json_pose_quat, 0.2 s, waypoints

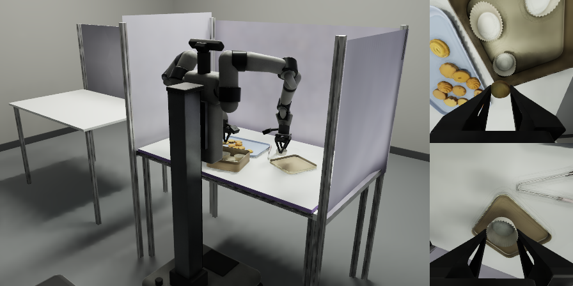R 403 -209 75, -18 -6 -98, 94 28 -19, 55. L 291 95 84, -1 -1 -100, -99 15 1, 36. Base. Camera -1313 -1148 819, 73 59 -34, 63 -78 0
{"right": {"position": [0.403, -0.209, 0.075], "rotation": [0.054, -0.597, -0.797, 0.076], "gripper": 0.055}, "left": {"position": [0.291, 0.095, 0.084], "rotation": [0.005, 0.650, -0.760, 0.001], "gripper": 0.036}, "base": [0.000, 0.000, 0.000]}

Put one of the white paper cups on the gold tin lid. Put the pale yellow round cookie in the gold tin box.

{"right": {"position": [0.405, -0.216, 0.054], "rotation": [0.066, -0.604, -0.791, 0.075], "gripper": 0.054}, "left": {"position": [0.251, 0.065, 0.082], "rotation": [0.000, 0.625, -0.781, 0.001], "gripper": 0.032}, "base": [0.000, 0.000, -0.001]}
